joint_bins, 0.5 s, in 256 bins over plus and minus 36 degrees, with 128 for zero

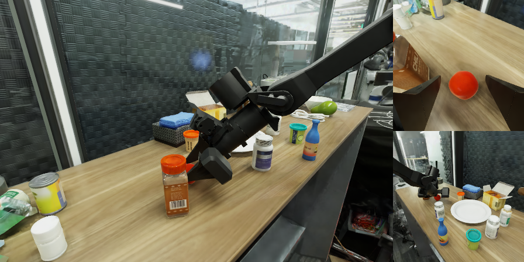R joints 26 131 91 -2 -15 -14, 515 297 37, 53 55 -65, 72 -69 0, 70. Camera 214 554 277, 68 -64 -36, -69 -72 -2

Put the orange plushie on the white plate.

128 131 125 134 128 128 208
